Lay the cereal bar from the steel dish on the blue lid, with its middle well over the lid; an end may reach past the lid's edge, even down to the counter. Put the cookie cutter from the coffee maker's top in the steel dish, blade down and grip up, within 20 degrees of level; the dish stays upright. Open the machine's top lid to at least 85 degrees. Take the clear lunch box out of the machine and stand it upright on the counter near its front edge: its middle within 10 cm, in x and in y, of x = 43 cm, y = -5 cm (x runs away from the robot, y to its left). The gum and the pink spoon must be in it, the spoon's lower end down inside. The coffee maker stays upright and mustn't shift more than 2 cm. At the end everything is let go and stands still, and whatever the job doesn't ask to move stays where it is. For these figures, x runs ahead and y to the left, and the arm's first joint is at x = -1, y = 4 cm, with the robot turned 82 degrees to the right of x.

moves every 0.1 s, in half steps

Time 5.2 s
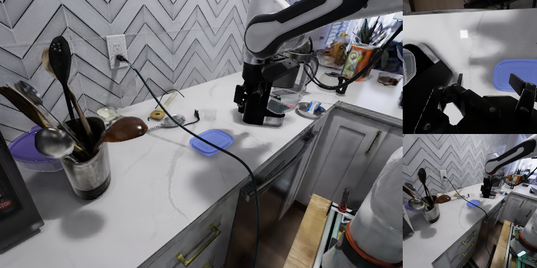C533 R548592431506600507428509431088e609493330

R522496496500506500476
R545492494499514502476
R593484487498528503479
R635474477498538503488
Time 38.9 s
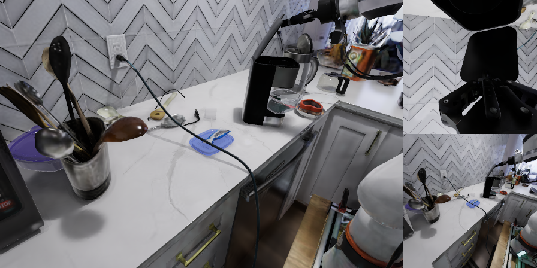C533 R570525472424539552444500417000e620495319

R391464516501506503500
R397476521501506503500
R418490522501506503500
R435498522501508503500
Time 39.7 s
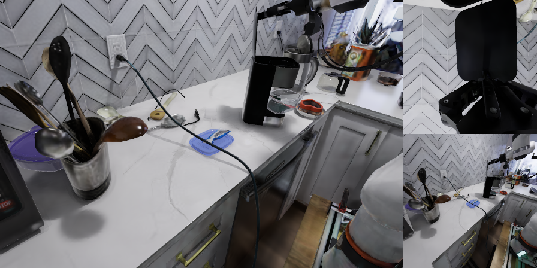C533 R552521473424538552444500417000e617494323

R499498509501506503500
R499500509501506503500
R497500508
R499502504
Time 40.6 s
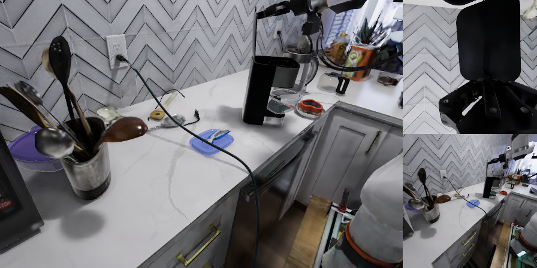C533 R552521475425537554441499419000e616494324

R544516506489512495500
R587530510477526492500
R622544512466536489500
R650554513460544488500
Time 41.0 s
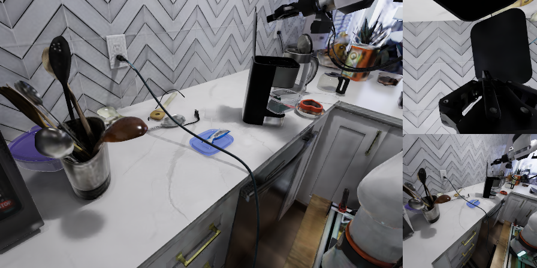C533 R564524478433545559431493428001e615494323

R661558511456546487500
R665562509456548487500
R661568507453546488500
R654584504453540488500
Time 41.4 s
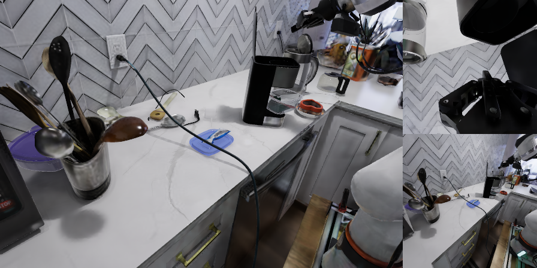C533 R590533481452562563414484451001e613494322

R646596504453534488500
R630616500459522489535
R618630497463512490535
R591650486471498490532
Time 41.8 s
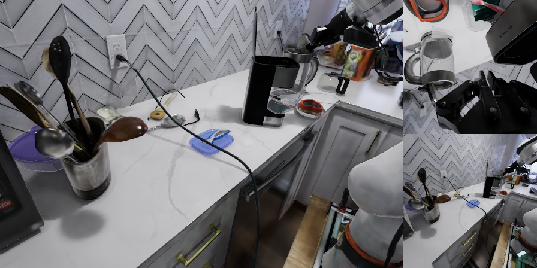C533 R609549482463574556408481465017e612493328

R570662477477486492523
R539664466486472493514
R518660459492462497506
R499624461497464501500
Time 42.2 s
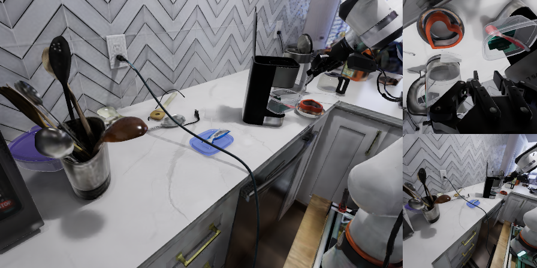C533 R617574479461580546411481458036e612494337

R492592466500468500500
R489548473502478501500
R489518481502484501500
R491502482501488503500
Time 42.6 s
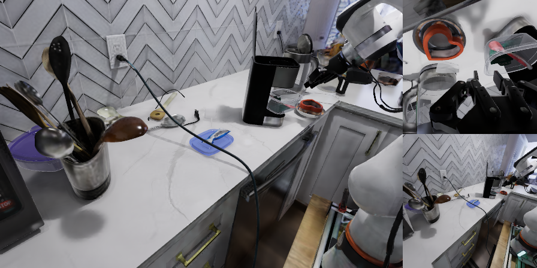C533 R617583477459580543414482452036e612494341

R492496483501490503500
R492496483501492503500
R492496483501492503500
R493494486501494503500
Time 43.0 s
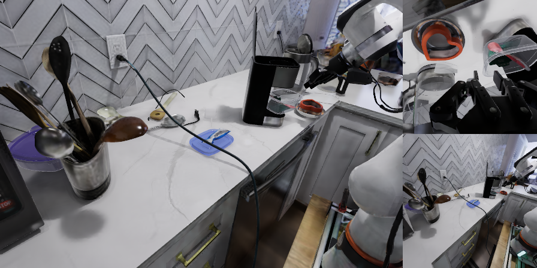C533 R616583477457580542416482450036e612494341

R496494488
R497496491
R497498493
R498500496
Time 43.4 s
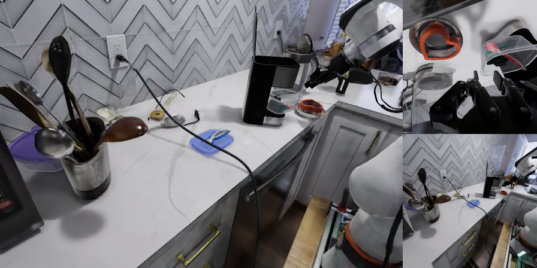C533 R616583475456579542417481448036e612494339

hold
hold
hold
hold
R492516509
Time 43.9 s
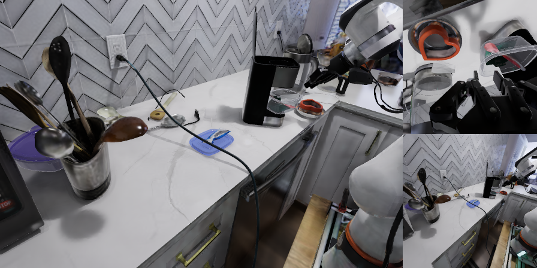C533 R616583475456579542417481448036e612494339

R484528516
R472550527
R468570541
R473574544
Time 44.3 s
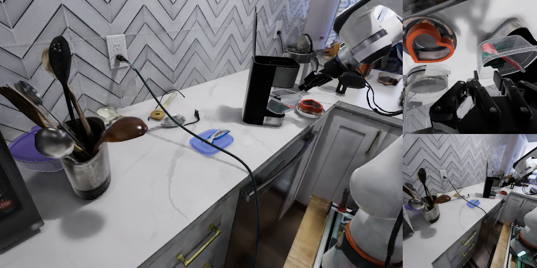C533 R611586476453578541418479447036e612494341

R477570545500502493500
R485558540500502493500
R489544541502502494500
R497528537
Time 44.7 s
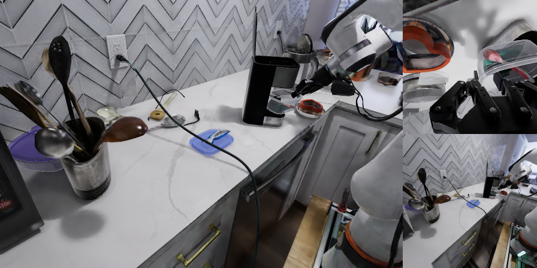C533 R606596479454579540418479447036e609496348

R504514534
R507508529
R508504527
R508504524502502497465
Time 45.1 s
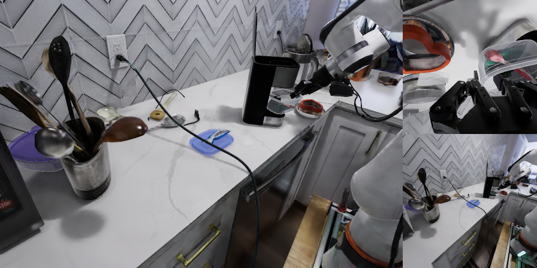C533 R606597480454579541418479447034e608496350

R508504524502502497465
R507506522501502496468
R506506516501502496478
R503506509499502497486
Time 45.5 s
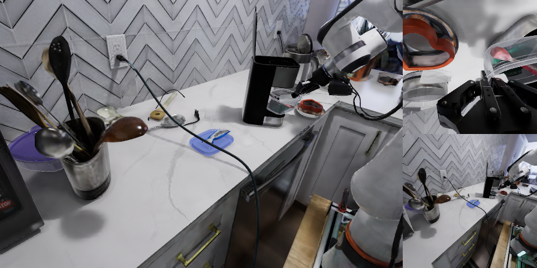C533 R607597483456579542417481448007e608497352

R503502502500502500493
R504502498500502500493
R502502497500502500493
R501502496
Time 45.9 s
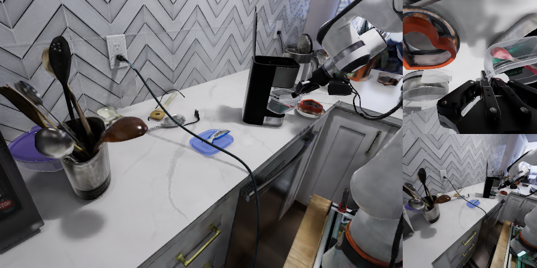C533 R607597483456579542417481448007e608497352

R501502496
R499502494
R499502494
R499502494
R499502494
R499502494
R499502494
R499502494
R499502494
R499502494
R499502494
R499502494
R498502496
R498500496
R498500496
R498500496
hold
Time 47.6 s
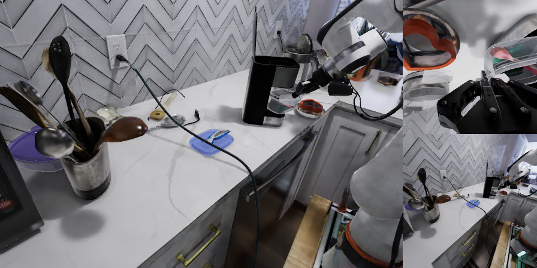C533 R607597483456579543416481449007e608497352

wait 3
R511488495
R523476491
R542470458
R558466428
R551462395
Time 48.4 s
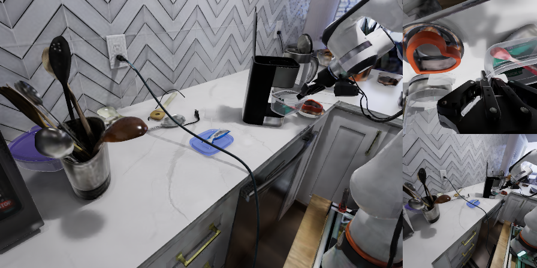C533 R613597478458581542416483449007e610496347

R537460373499498504493
R490460364500496507493
R451460361502494508493
R416464367503494507493
